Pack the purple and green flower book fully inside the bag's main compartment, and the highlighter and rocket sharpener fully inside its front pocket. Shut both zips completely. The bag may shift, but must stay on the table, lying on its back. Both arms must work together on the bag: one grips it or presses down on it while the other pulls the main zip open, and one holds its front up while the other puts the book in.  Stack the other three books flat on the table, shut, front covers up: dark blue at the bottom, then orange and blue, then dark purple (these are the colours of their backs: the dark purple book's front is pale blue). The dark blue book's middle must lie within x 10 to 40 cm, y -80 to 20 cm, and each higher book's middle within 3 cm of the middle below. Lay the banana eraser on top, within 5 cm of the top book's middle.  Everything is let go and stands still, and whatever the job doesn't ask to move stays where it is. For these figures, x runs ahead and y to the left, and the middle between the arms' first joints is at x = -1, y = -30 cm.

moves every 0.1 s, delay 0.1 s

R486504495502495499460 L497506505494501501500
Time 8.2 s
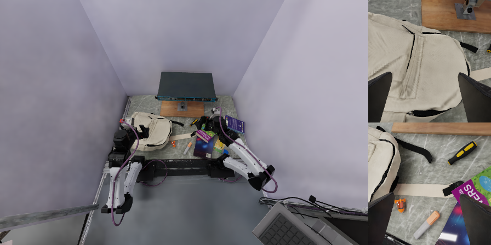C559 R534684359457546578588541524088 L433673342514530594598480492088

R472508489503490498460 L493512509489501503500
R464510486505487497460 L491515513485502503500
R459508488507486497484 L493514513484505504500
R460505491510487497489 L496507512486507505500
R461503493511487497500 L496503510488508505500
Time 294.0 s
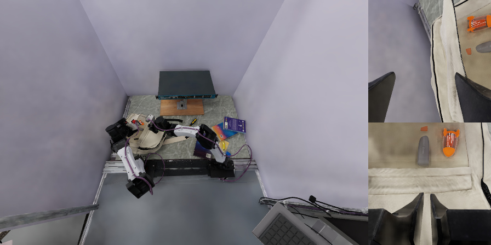C559 R433709360413538530533500594013 L397688359498538592559575471080

R472515506498502496521
R469519505498502494500
R468520501497503492500
R471511501498503495500
R474515500497503495500
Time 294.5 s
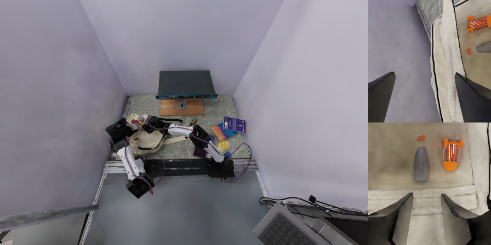C559 R421714365414541531534499594037 L397688359498538592559575471080

R480521501497502494500
R478520505497502495500
R479523505498502496500
R488526501497502495500
R494525498498502496500
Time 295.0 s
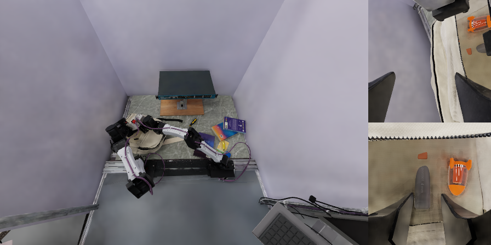C559 R411719367415542532535499594037 L397688359498538592559575471080

R499520495498501496500
R500516495498501496500
R500515495498501496500
R500515495498501496500
R500515495498501496463
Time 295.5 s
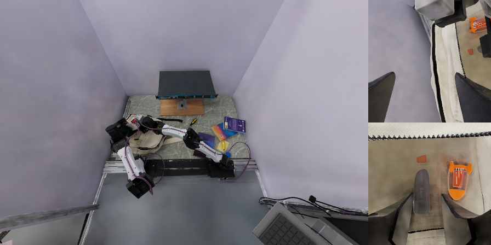C559 R411721368415543532535499594037 L397688359498538592559575471080

R500515495498501496463
R500515495498501496476
R501511495498501497500
R502508496498500498500
R502506497
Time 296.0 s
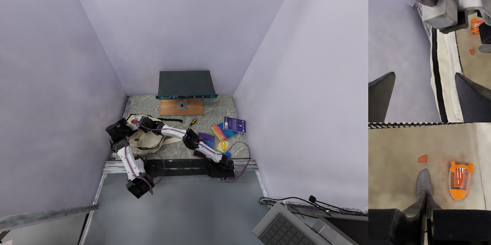C559 R410723367417544533536499593000 L397689359498538592559575471080

R502506497
R502506497
R499505499
R495503500500499500500
R492501502501500502500
R489500502501500503500
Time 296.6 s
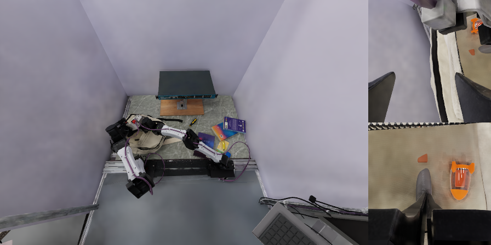C559 R410723367417545533537499593000 L397689359498538592559575470080

R492499502501500503500
R494498501
R498498501501500501536
R498498501501500501536
R498498501501500501530
